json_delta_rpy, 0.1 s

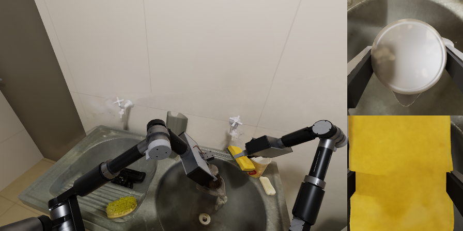R 619 -286 166, 32 53 -78, 30 -84 -45, 61. L 514 -128 208, 15 -60 -79, -97 -23 -1, 49. Base. Camera 139 0 704, 83 0 -56, 0 -100 0

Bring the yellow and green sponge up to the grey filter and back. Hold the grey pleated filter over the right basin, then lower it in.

{"right": {"position": {"x": 5.7, "y": -18.9, "z": 2.7}, "rotation": {"roll": -5.0, "pitch": -0.8, "yaw": -0.2}, "grip": 0.71}, "left": {"grip": 0.46}}
